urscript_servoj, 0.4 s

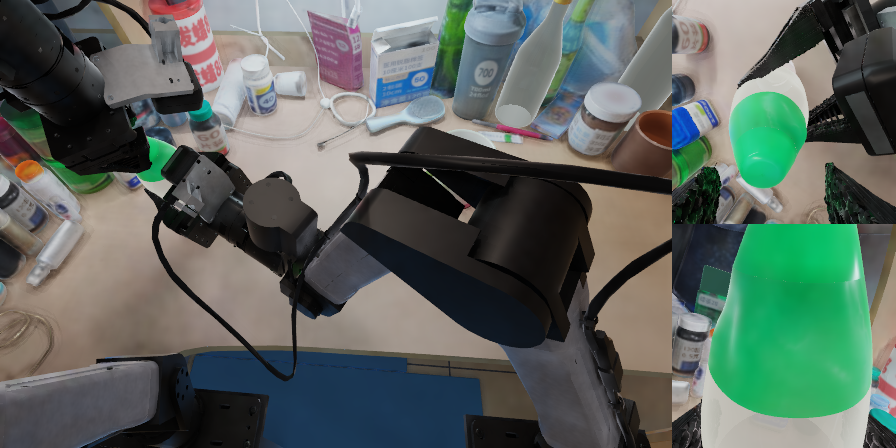R joints 62 125 57 76 -1 -16, 263 265 175, 46 88 15, 83 -48 28, 61. L joints 7 71 86 -86 0 67, 232 261 264, 32 5 -95, -82 -48 -30, 54. Camera -45 7 557, 54 8 -84, 9 -100 -4
servoj([1.0744, 2.1760, 1.0019, 1.3260, -0.0179, -0.2716]) # right
rq_move(91) # right
servoj([0.1172, 1.2335, 1.4949, -1.4951, -0.0010, 1.1763]) # left
rq_move(109) # left

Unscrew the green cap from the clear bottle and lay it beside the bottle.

servoj([1.0742, 2.1688, 1.0020, 1.3152, -0.0111, -0.2700]) # right
rq_move(200) # right
servoj([0.1219, 1.2233, 1.4354, -1.4289, -0.0002, 1.1790]) # left
rq_move(112) # left
